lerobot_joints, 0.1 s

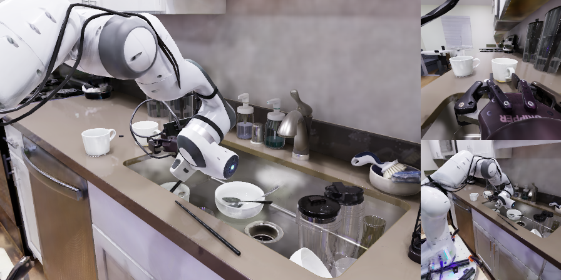R joints 10 55 3 -88 96 99 36, 629 396 47, -2 100 -2, 100 2 0, 50. Camera 17 -544 436, 63 70 -34, 74 -67 0
{"j1.pos": 9.7, "j2.pos": 55.2, "j3.pos": 3.2, "j4.pos": -88.5, "j5.pos": 95.9, "j6.pos": 99.2, "j7.pos": 36.0, "grip.pos": 57}

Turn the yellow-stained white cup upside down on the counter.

{"j1.pos": 8.9, "j2.pos": 57.6, "j3.pos": 3.3, "j4.pos": -85.6, "j5.pos": 96.5, "j6.pos": 98.7, "j7.pos": 36.8, "grip.pos": 57}
